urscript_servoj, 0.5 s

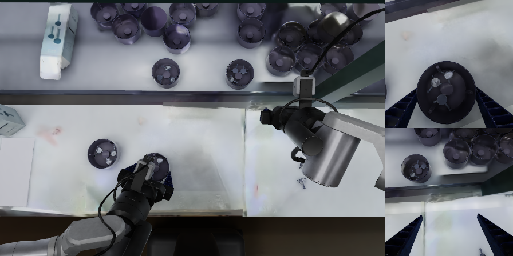R joints -82 -70 93 -107 -54 50 -13, 467 -254 132, 50 -2 -87, -4 -100 0, 98. L joints -29 53 -74 -125 -7 64 14, 309 113 31, 61 -22 -76, -34 -94 0, 92. Camera 302 -2 859, 16 0 -99, 0 -100 0
servoj([-1.4345, -1.2284, 1.6174, -1.8643, -0.9511, 0.8762, -0.2279]) # right
rq_move(13) # right
servoj([-0.5097, 0.9313, -1.2940, -2.1858, -0.1197, 1.1176, 0.2483]) # left
rq_move(29) # left

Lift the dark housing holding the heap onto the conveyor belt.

servoj([-0.5310, 0.9607, -1.2799, -2.2540, -0.0784, 1.1620, 0.2606]) # left
rq_move(73) # left
